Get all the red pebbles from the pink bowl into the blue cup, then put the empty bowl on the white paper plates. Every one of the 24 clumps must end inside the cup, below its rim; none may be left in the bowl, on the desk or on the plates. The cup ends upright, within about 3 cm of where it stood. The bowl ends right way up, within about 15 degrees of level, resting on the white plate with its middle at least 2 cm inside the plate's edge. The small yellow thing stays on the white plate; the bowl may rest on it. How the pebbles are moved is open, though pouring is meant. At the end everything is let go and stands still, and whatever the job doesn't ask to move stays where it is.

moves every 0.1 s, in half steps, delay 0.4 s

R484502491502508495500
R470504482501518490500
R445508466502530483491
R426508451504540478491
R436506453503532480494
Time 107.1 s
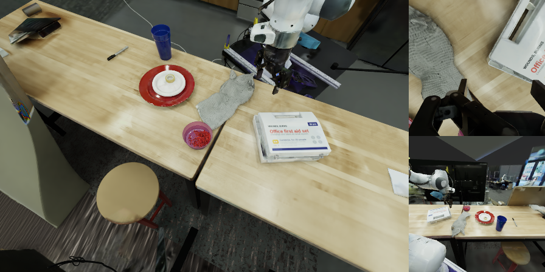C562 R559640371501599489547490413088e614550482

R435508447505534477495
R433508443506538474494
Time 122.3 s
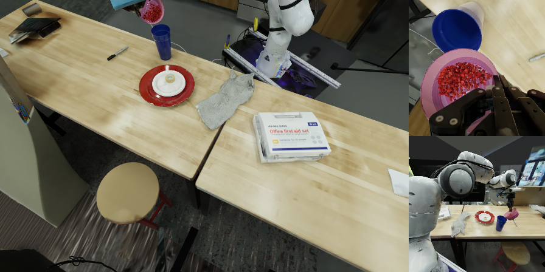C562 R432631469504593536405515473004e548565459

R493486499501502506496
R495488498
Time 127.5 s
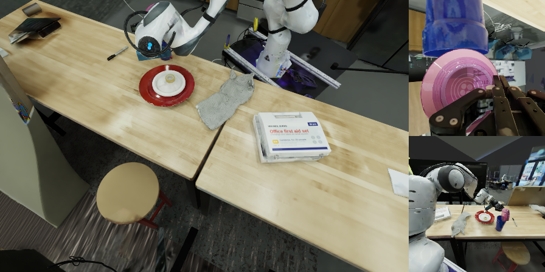C562 R439636464476535591403495477004e557564445

R486486512448496476496
R485490510448496476496
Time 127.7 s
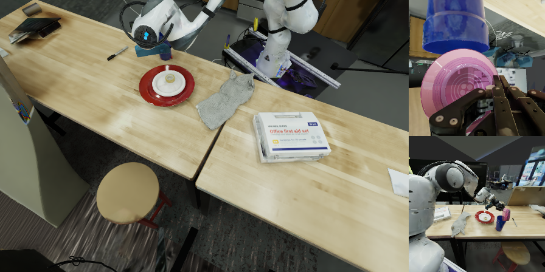C562 R439634466479544587402497478004e558563448

R483494507448496476496
R482496505449496478496
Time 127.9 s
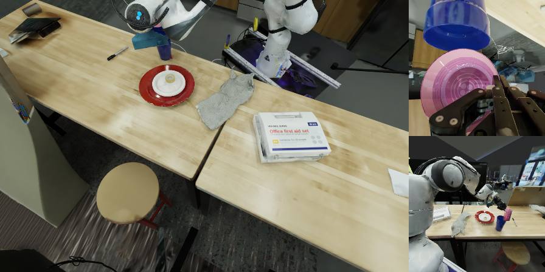C562 R438632468482555581402500479004e559561451

R483498498462496484496
R482500496462496484496
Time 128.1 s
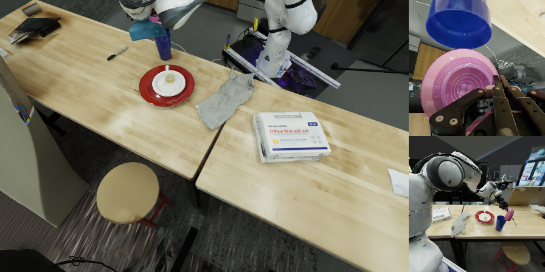C562 R438632469485563576402502479004e559560453

R483502493459496483496
R482502492467496486496
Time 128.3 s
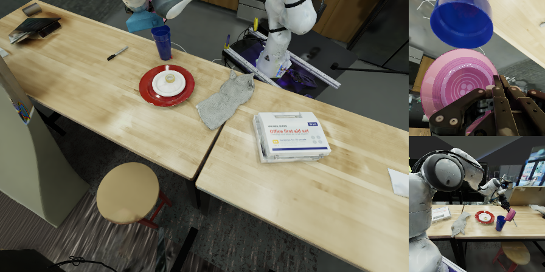C562 R438631471490575565403506479004e559559456

R480500497468496488496
R482502496469498485496
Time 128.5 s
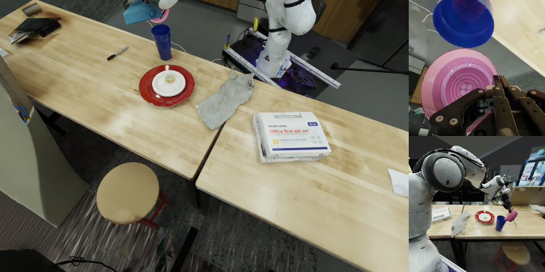C562 R437631472492579561403507478004e558559458

R485504492472498486496
R483502493474498487496
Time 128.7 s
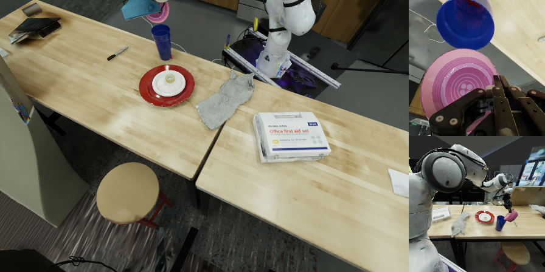C562 R437631473495586551403509476004e558559459

R484502491483498489496
R484502488489498492496
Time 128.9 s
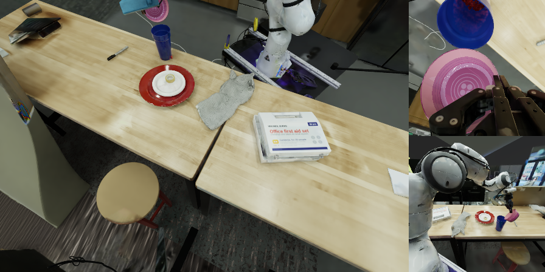C562 R437631473497588547403509476004e557560460

R486502487493498495496
R488502486494498497496
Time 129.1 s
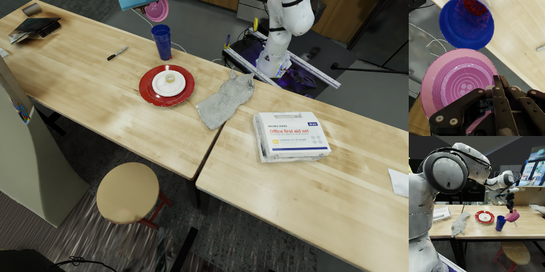C562 R436631474500592540404511475004e556560461

R489502488494500497496
R490500490494500497496
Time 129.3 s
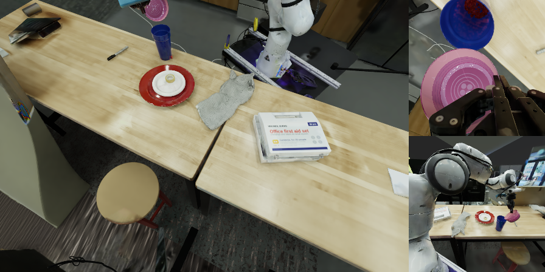C562 R436631474501592538404512474004e555561461

R490500494
R492500498
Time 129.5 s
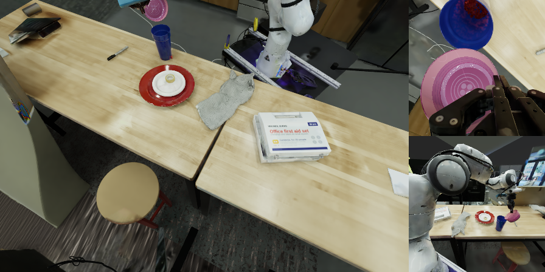C562 R436631474501592538404512474004e554561461

R496500500
hold
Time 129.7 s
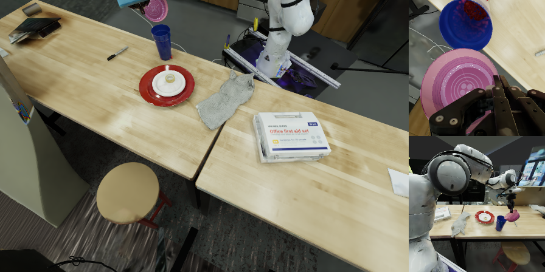C562 R436631473502593536404512474004e553562461

hold
hold
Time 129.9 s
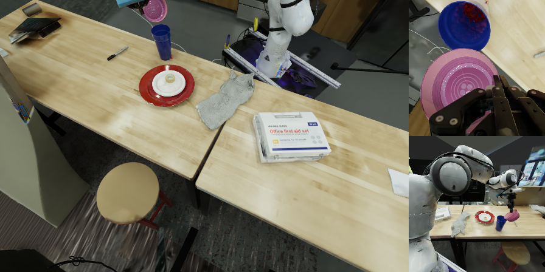C562 R435631473502593535404513474004e552562461

hold
R508494473495500498496
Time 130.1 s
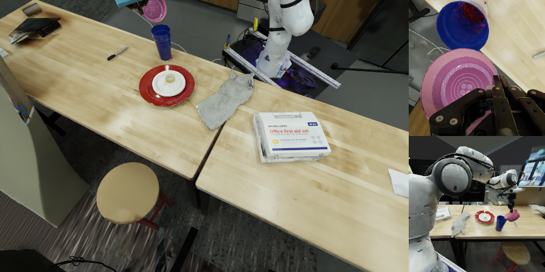C562 R434631473503594535404513474004e552563461

R514488447488502495496
R521484421482502492496
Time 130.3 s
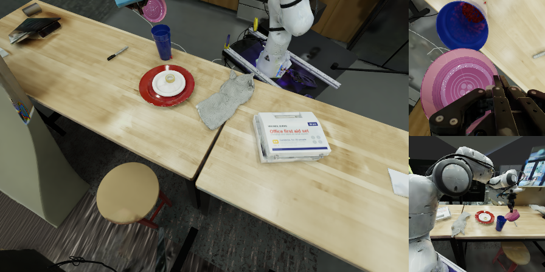C562 R434631473503594535404513474004e552563461

R521484404479502491496
R519488401476502490496
R511494428485502492496
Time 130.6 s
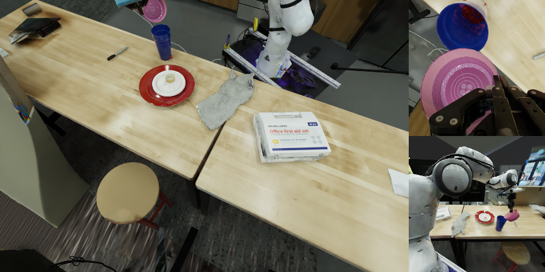C562 R435631471503594534404513474004e552563461

R510500431482502492496
R511506424478504489496
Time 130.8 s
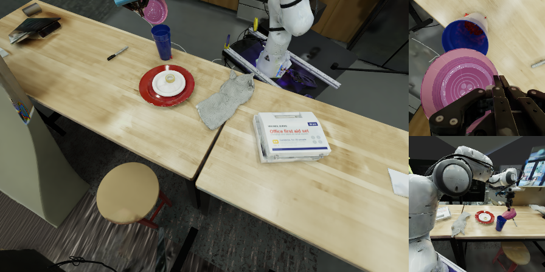C562 R437630465506596528405514474004e552563460

R514508413474504487496
R509506436482502492496
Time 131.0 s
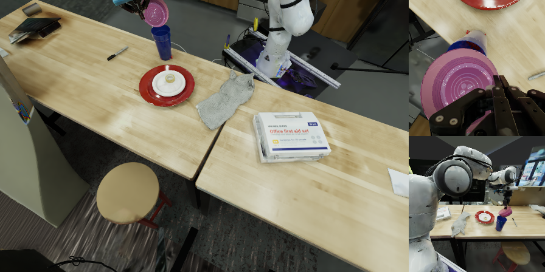C562 R439628458509597522405515473004e551563460

R507508437482504492496
R510512431476504490496
